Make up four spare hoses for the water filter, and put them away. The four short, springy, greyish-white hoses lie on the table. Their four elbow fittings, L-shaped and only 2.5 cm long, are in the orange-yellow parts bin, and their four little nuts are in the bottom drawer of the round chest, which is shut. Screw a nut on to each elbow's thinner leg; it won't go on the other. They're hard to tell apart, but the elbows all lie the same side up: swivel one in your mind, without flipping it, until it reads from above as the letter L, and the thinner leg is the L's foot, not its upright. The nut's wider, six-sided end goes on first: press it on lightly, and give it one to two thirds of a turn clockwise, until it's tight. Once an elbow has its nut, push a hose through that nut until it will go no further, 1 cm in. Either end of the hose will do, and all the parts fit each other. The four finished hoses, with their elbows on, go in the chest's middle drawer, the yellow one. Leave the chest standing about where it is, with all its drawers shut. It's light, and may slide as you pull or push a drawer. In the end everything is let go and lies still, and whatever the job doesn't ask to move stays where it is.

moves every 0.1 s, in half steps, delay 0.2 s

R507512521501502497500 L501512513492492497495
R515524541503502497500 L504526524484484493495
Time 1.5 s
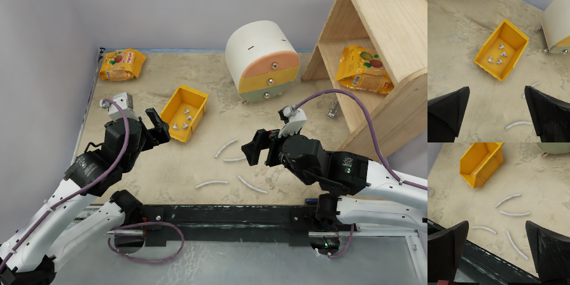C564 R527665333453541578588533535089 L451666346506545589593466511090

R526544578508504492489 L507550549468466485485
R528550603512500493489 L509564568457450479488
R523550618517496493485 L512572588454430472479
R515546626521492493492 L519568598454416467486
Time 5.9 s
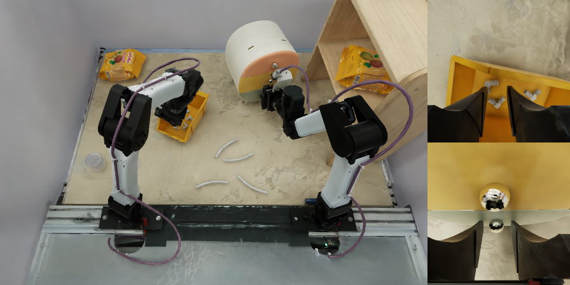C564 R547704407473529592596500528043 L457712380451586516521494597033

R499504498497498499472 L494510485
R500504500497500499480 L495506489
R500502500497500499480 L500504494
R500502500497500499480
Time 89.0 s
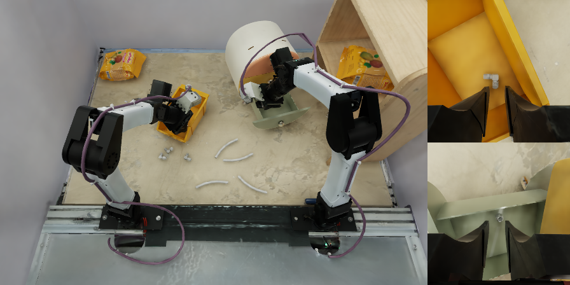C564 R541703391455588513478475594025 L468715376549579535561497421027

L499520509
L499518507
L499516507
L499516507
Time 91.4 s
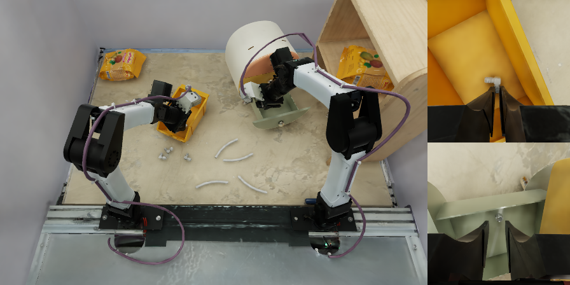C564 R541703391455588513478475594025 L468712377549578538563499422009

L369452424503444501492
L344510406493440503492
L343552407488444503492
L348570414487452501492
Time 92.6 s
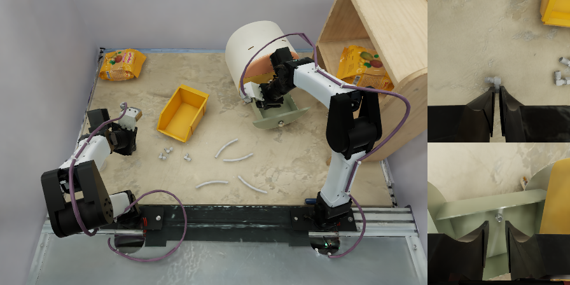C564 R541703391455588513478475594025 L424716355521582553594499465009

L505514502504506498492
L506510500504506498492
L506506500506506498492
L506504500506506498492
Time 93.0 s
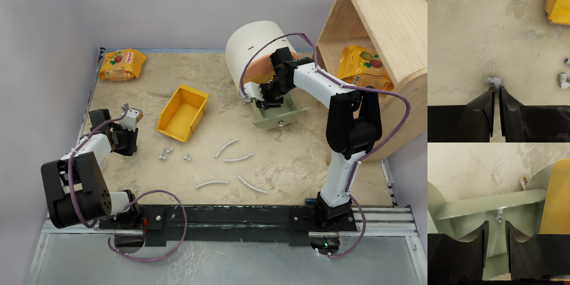C564 R541703391455588513478475594025 L423717355521583552594498465009

L506504500506506498520
L507504497506504498520
L506504498504504498518
L503502497
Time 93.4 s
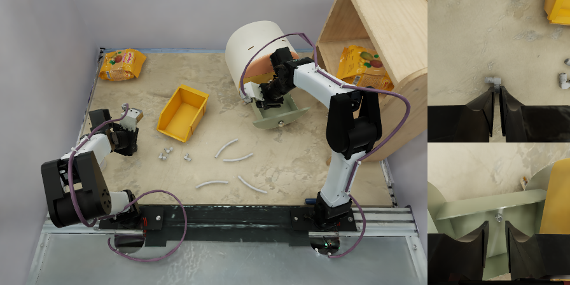C564 R541703391455588513478475594025 L424718355522582553593498464026

L501496502
L499496503
hold
hold
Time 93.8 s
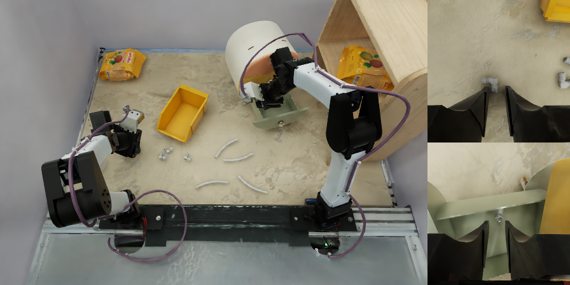C564 R541703391455588513478475594025 L424718355523582553593498463028

hold
L499486498504498500500
L499472498510500502500
L499462498507490501500
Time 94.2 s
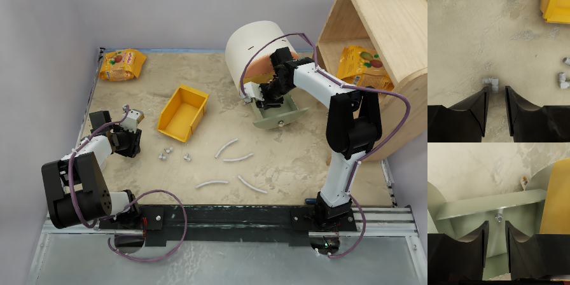C564 R541703391455588513478475594025 L424718355523581554593498463028

L501462497501482497500
L503480492485462491500
L501492493471444486500
L497492499463418485506
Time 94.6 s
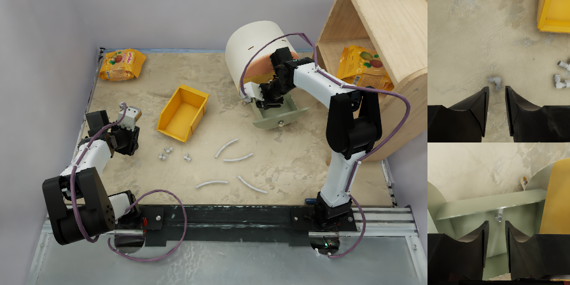C564 R541703391455588513478475594025 L424712356520577560594501467028

L492486506459398484506
L487490505462378487507
L485492500466368490500
L484492498477360497505
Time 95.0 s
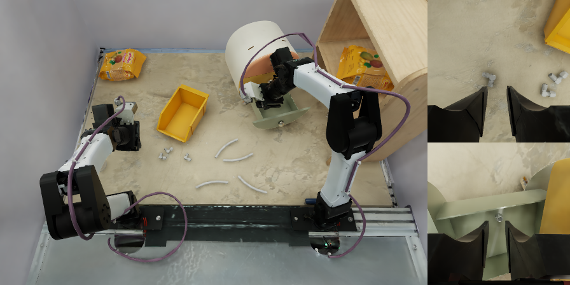C564 R541703391455588513478475594025 L426711356507586551599490503034

L481490497486356503500
L477490501500360511505
L473490503508366518500
L471508503505392522500
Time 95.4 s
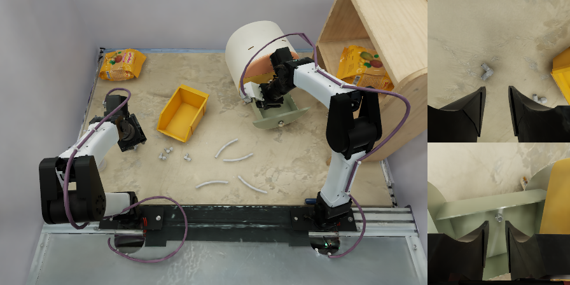C564 R541703391455588513478475594025 L427711356484591539581489558039

L469522504501416523500
L470518506499444520500
L474504504501464519500
L478486509502478516500
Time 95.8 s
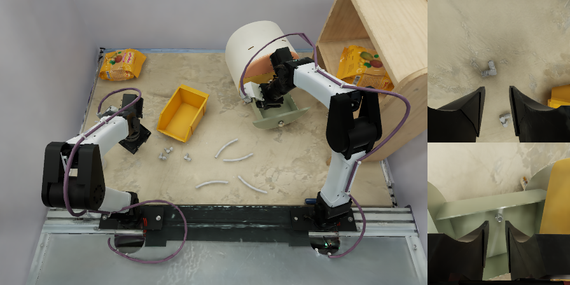C564 R541703391455588513478475594025 L426716355466590526551494586041

L482482509502486516500
L482484508502490514500
L483486505500492515500
L484490502499494513500
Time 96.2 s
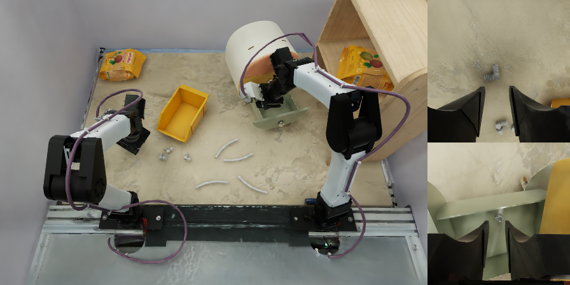C564 R541703391455588513478475594025 L426715356462589525545493589041

L487494501498496512500
L490498498499498507500
L494498496
L497500499
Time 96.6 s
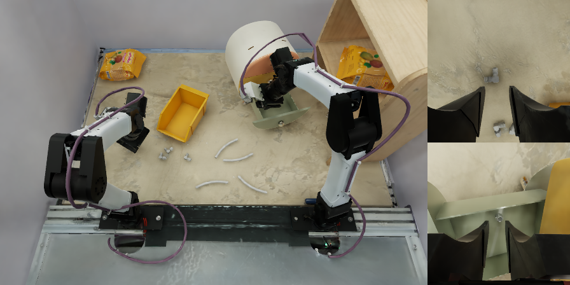C564 R541703391455588513478475594025 L424714357457587524543496590041

hold
hold
hold
R500508504 L494502500499496498500
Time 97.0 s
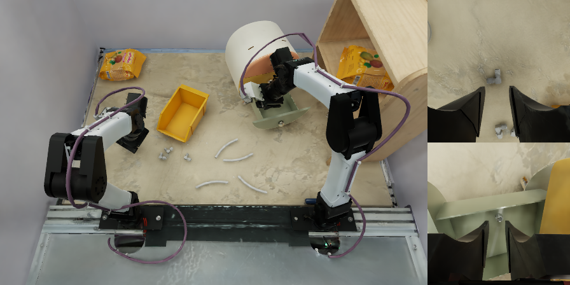C564 R541703391455588513478475594025 L423714356456587524542497591041

R500514511502500499500 L487502499499490498500
R498522512 L487504501497492499500
R497528514499498498500 L489504500497492499500
R497524514 L494504500
R499520513 L495504498
R498512512 L495504498
R498508512 L496504500
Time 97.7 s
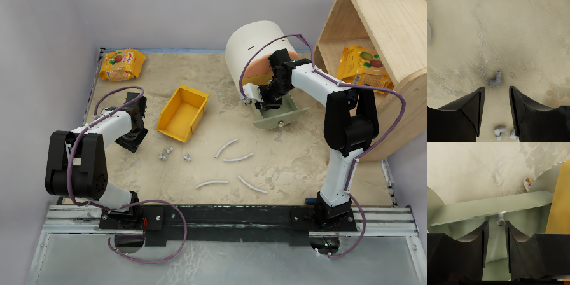C564 R541707391456589511477477595025 L423715356456587522541498591041

R498508512 L495514498496496500500
R498508512 L495522498493496499500
R498508512 L496522500493498499500
R499508509 L496516502
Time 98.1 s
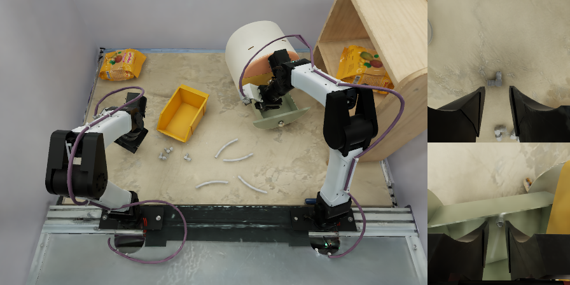C564 R541707392456589511477477595025 L423716356456587520540500591041

R499506509 L497508508
R500504506 L498506510
R501504502 L497508508
L498506505
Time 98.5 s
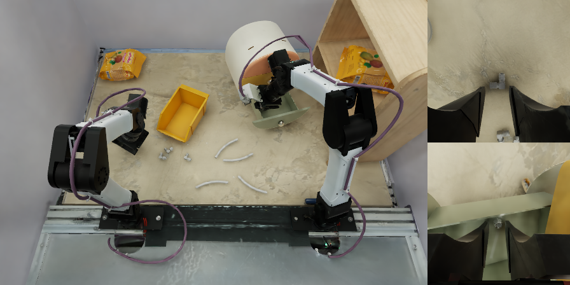C564 R541707393455589512477476594025 L422718355455588518540502591041

L497506503
R501504497 L497504503
R501504497 L497504503
R501504497 L498506501
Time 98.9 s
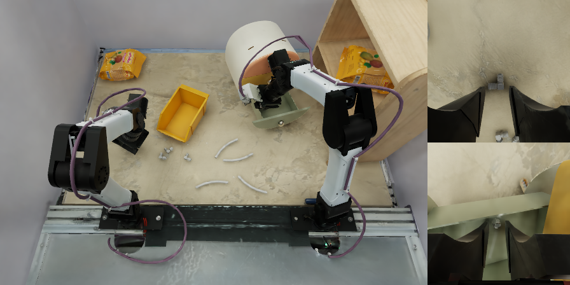C564 R541707393455589513477475594025 L422718356455588518540501592041

R501504497 L500504500
R501504497 L501504497
R501504497 L502504495
R501504497 L502504495
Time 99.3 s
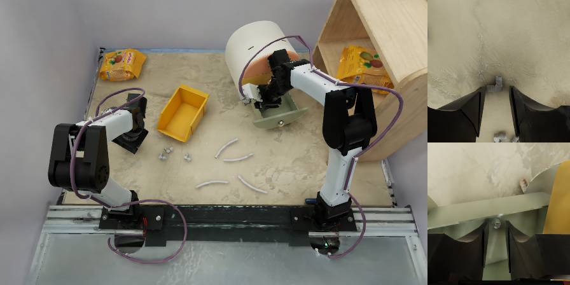C564 R541707393455589513477475594025 L422718357455587519539500592041

R501502497 L502504495
R501502497 L502504495
R501502497 L502504495
R501502497499502498475 L502504495497500499460
R501504497499502498475 L502504495497500499460
R501502497500500500485 L500504496496500500474
R502500499500502500487 L500502496497500499483
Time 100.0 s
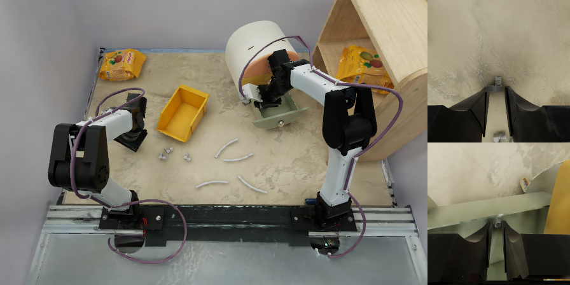C564 R541707393456589513477475594014 L422718357456588519539500592018

R501500497500502500487 L500502496497500499483
R499500498500500500487 L500502496497500499483
R501478493503500501490 L500480496504500500490
R504454488505500502490 L500456496511500500490
R499414477514496507490 L514436497522510500490
R493376466522492512490 L526420496530520499490
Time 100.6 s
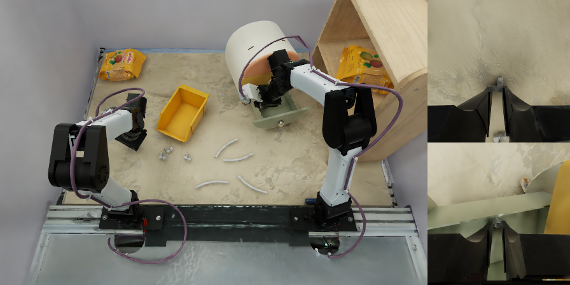C564 R541707393456589513477475594014 L422718357456588519539499592018

R473354425525476518490 L556428490532542498490
R454350394524460522490 L583440485530562499490
R436370355516444524490 L613450481530588500490
R427390338510436524490 L632446484539602499490
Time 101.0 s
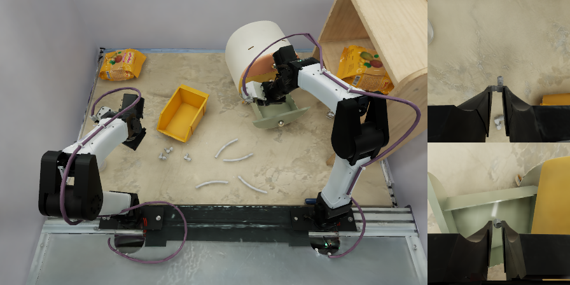C564 R541692387452586520474464590014 L428707354462584538551485585018

R430404330505432524490 L642438489548612502490
R435408326504432524490 L648432493555614501490
R439408322505430528490 L651428494562612505490
R442408318503430529490 L654426495567610505490
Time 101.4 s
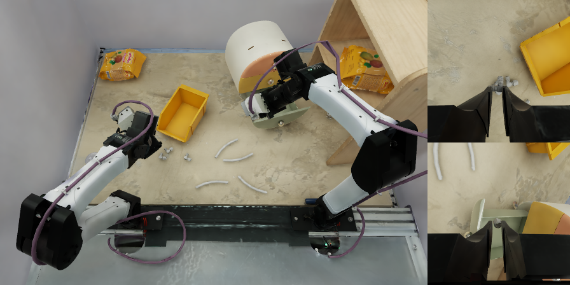C564 R531678366441580509452456576014 L448701349491575565586473543018

R448422327503432529490 L656422494576608505490
R453432338501436530490 L656416494581604503490
R460474382498452522490 L660406495591600499490
R464506424496468517490 L664394493598596492490
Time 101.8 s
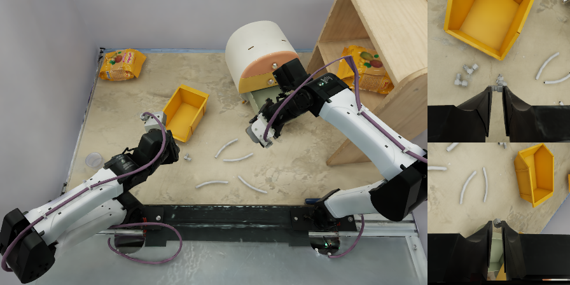C564 R522666343432573493436446555014 L469697344530556577595473483019

R476512458496482512490 L668384489606592484490
R481500480498490512490 L671376485613590479490
R482480488502492514490 L665364481614584472490
R485476489501492513490 L664348478617582463490
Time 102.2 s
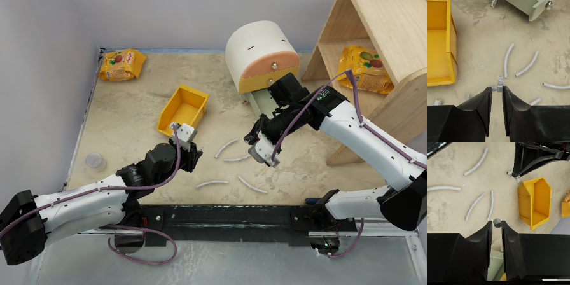C564 R519670335433572484431447549014 L489694341563533570576491436019

R486478486499492513490 L643346474607574460490
R488478486498492512490 L623346469599566457490
R488480488500494511490 L590358472578550459490
R492484490501496508490 L557362476559532460490
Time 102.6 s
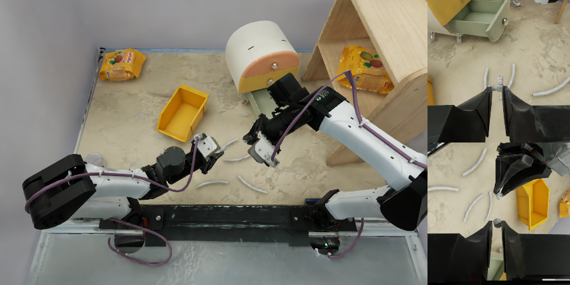C564 R518669334431570483432445548014 L507692340584513553551513415019

R495486493502498506490 L536366483544518460490
R499490498 L526386489532512467490
R500494500 L522406491523508473490
L518418492521508476490
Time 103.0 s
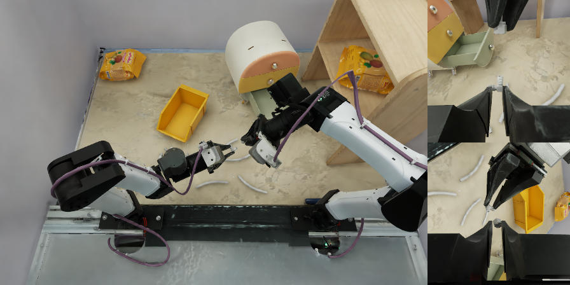C564 R517667333429568482433443547014 L512685338590498543542524413019

L515426494517506478490
L509448496513504484490
L504472498505502491490
L502492499
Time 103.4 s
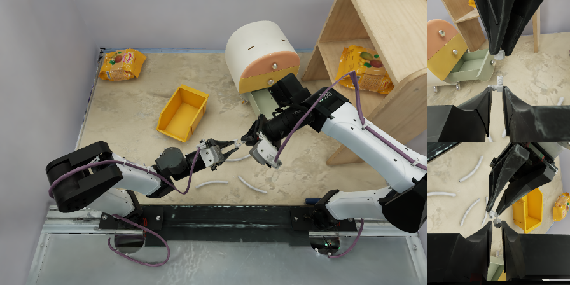C564 R517667333429568482433442547014 L514676337591487540542527413019

hold
L498506501
L499508503
L498508501
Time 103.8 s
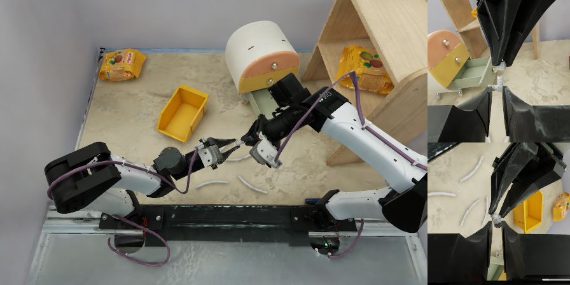C564 R517667333429568481433442547014 L514674337591484539542528414019

L498508501
L498506501
L499506503
L498506501
L500508500
L500508500
L500506500
L500506500
L500504500
hold
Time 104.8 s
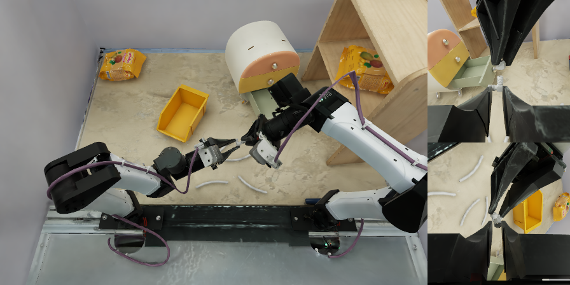C564 R517667333429568482433442547014 L514674337591485539542528414019

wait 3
R502506504
R504512509
R501518508
R499524507
R498526505
R499532503
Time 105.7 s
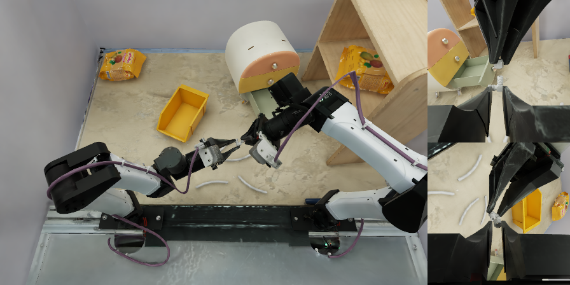C564 R517666334428568483434441546014 L514674337591485539542528413019

R500538500494498496490
R501542497494498496490
R501542497494498496490
R499544498494500496490
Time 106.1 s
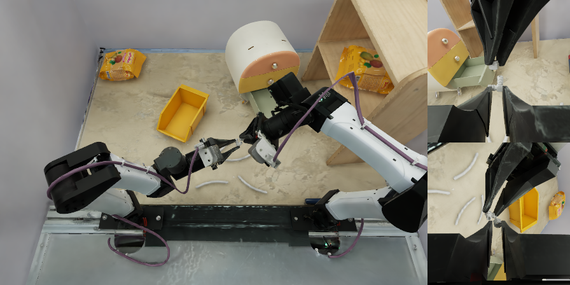C564 R516667335428567484434440545014 L514674337591485539542527413019

R501538497494500496490
R501534497494500496490
R505530496493500494490
R504530494491500495490
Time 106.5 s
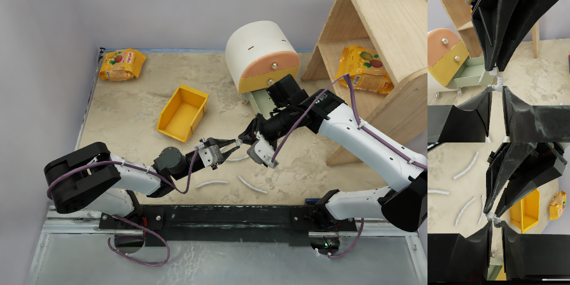C564 R515668335427567484434439545014 L514674337591485539542527413019

R506532493491500495490
R506530493491500495490
R506526493493500494490
R505516496494500496490
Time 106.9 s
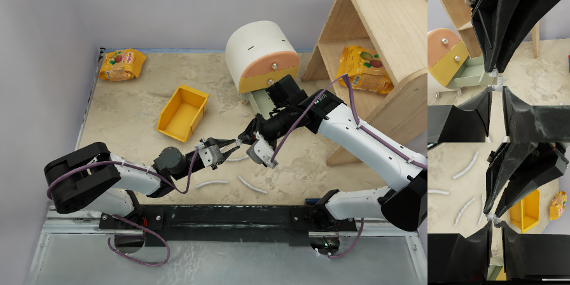C564 R516670335428567483434440545014 L514675337591486539541527413019

R503512497 L500492500
R503510497 L500490500
R503508497 L500488500
R503504497 L500486500504500494490
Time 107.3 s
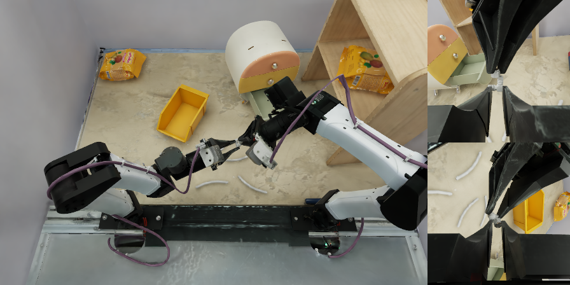C564 R516671335429568483433441546014 L514676337591488539541527413019

R501502497 L500486500504500494490
L499486498504500494490
L499484498504500494490
L499484498504498494490
